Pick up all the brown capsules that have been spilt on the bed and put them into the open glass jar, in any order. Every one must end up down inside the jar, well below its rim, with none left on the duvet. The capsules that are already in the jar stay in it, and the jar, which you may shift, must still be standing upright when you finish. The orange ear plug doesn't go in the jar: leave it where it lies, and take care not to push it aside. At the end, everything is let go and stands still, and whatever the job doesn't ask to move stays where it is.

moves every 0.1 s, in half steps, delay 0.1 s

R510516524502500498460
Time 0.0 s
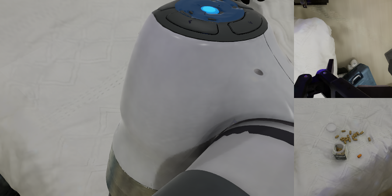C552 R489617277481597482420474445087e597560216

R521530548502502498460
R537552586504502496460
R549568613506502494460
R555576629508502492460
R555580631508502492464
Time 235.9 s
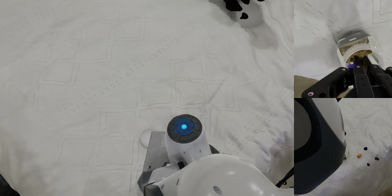C552 R527729355513598513521484596009e533586265

hold
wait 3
R500498498500500500514
R500498498500500500506
R500482494500500500506
R498466490
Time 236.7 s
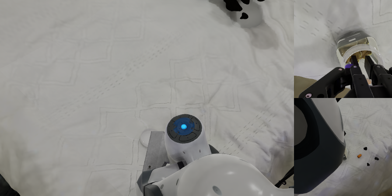C552 R526729356513598514521484596016e533585265

R496438484
R494412478
R494378468
R494354458494504500500
R500364456494506500500
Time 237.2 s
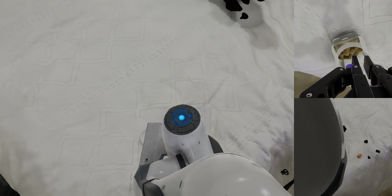C552 R524717357513598516519481596014e535581260

R504384456494506502500
R510430458494506500500
R514466464494506500500
R514488468494506498500
R514496474496506496500
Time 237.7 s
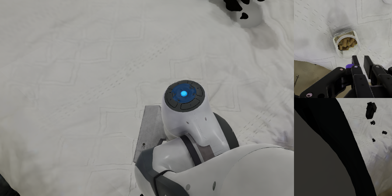C552 R522701355511598515519483597014e544571252

R514496476496504496500
R512496478496504496500
R508494482
R504494486
R502494492
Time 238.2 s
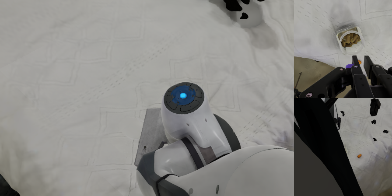C552 R524701353513598514520484597014e545571252

R502496496
R500498500
hold
hold
hold
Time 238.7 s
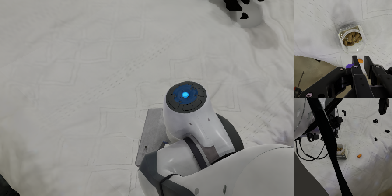C552 R524700352513598513521485597014e546570251

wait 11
R500502504502500500540
R500502504502500500540
R498502504502500500540
R498500504502500500540
R498500504502500500540
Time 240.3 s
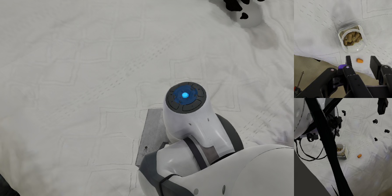C552 R524700352513598513521485597040e546570251

R498500502502500500540
R498500502500500500534
R498500502500500500525
R500500502500500500517
R500500500500500500508
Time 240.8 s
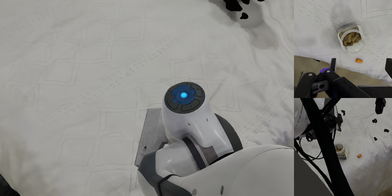C552 R524700352513598513521484597084e546570251

hold
hold
hold
hold
hold
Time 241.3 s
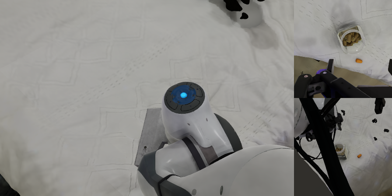C552 R524700352514598513521484597087e546570251

hold
hold
hold
hold
hold
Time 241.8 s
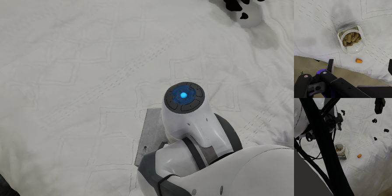C552 R524700352514598513521484597087e546570251

hold
hold
hold
hold
hold
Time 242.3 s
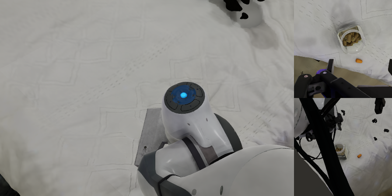C552 R524700352514598513521484597087e546570251

done
